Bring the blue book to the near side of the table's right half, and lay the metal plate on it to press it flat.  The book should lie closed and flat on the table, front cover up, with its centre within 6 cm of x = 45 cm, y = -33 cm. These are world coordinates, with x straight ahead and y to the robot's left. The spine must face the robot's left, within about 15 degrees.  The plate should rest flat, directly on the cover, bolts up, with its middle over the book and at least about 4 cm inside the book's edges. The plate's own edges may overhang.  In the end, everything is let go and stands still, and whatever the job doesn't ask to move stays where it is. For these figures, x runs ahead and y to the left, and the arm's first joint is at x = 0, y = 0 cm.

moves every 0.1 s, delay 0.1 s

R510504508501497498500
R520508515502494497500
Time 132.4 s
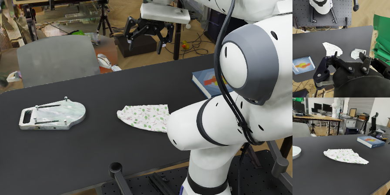C537 R495621463480598496404479482088e552556353

R530513524502491495500
R537516530503489495500
R540517534503489494500
R531514528502491495500
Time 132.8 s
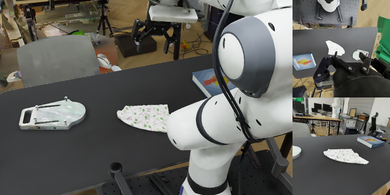C537 R504625469485599497405485472088e552555356

R531513527502490495500
R532512529503489494500
R537512533503487494500
R531509528502490495500
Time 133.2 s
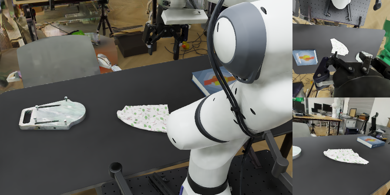C537 R512630475489599498407489464088e551553360

R532509529502489495500
R533509531502488494500
R537510534502486493500
R530508529502489495500
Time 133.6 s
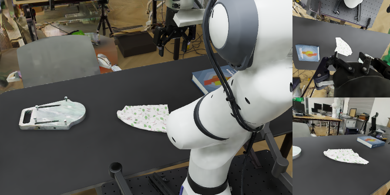C537 R522634482495600499412496453088e550551366

R531509530501489496500
R534510532501488497500
R538511535501486497500
R532509530501489498500
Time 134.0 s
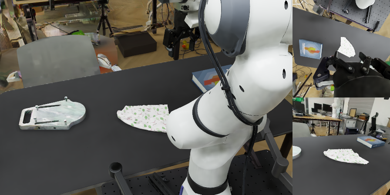C537 R530637488498600500417498444088e549549372

R533510530500488498500
R534510532500487498500
R538511535501485498500
R532509530501488499500
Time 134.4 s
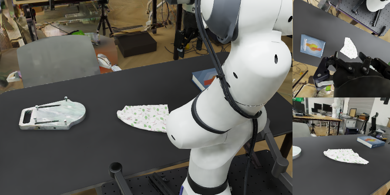C537 R540642496499600500425499434088e549547380

R534510530500488499500
R535510532500487499500
R539511535501485499500
R533509530501488499500
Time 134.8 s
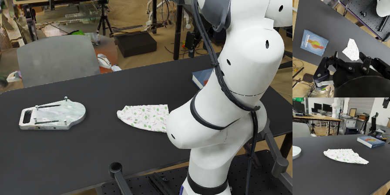C537 R547645502499600500433499426088e548547387

R533510531500488499500
R533511532500487499500
R536512536501485499500
R530510531501488500500
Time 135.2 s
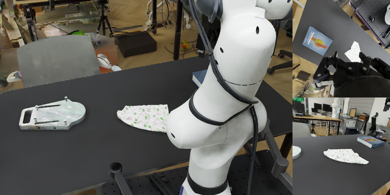C537 R557649509500600499443500418088e547547395

R531511532500488500500
R532511533500487501500
R536512537501486501500
R531510532501489501500
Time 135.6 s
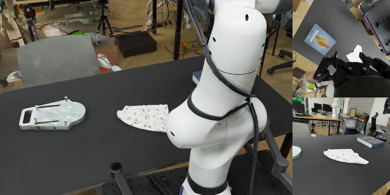C537 R567653517500600499455499411088e546548406

R533512533501488500500
R533512534501487500500
R537513537501486500500
R531510532501489500500
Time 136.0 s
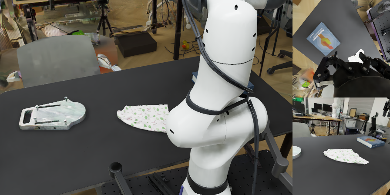C537 R574656523500600499465499406088e545550414

R533511533500488500500
R534512534501487500500
R537513537501486500500
R532511531501489500500
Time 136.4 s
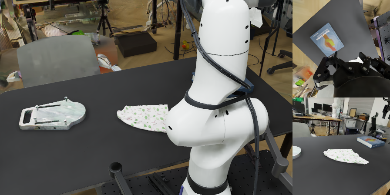C537 R585661531500600500478500402088e545554426

R533512533500489500500
R533512534500487501500
R535513537500486501500
R528510531500489502500
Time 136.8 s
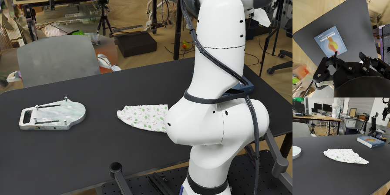C537 R593664538501600500488500401088e546559434

R529512531499489502500
R530512532499488502500
R533512535500486502500
R528510530500489502500
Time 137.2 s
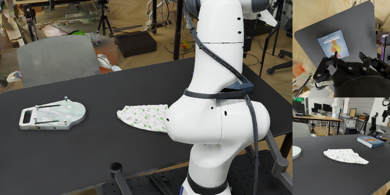C537 R602668545502600500499500400088e549565443

R529512530500489502500
R530514532499488502500
R533515535500487502500
R527513531500490502500
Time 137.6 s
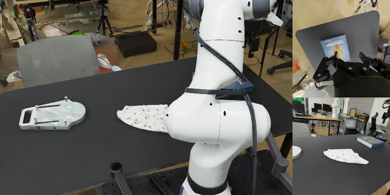C537 R612673553502600500512499401088e555574451

R528516531503490501500
R527518531506489500500
R527518531507489499500
R523515528508491499500
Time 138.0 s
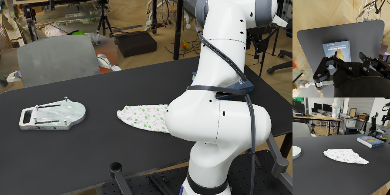C537 R620678559503600502521501402088e560582456

R519516524507492498500
R514515521507493499500
R511514518506494499500
R509512516506495499500
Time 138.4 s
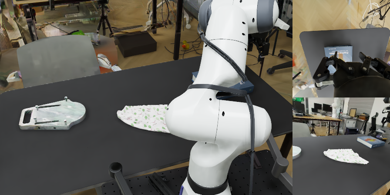C537 R624683563505600506527505404088e562586458

R508509514505496500500
R507508513505496500500
R506507512504496500500
R506506512504496500500
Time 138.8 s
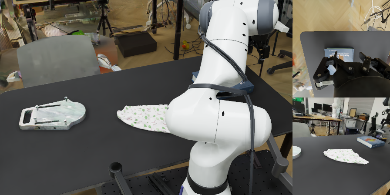C537 R626687564507599509531506405088e563589459

R506506512504497500500
R506505511504497501500
R505502510504498501500
R504500509504499501500
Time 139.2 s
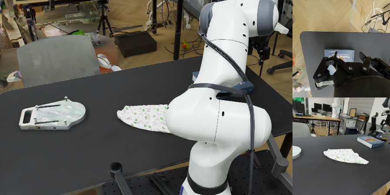C537 R627689565508599510533507406088e563590460

R503499509503499501500
R502498509503499502500
R501498508503499502500
R502499507
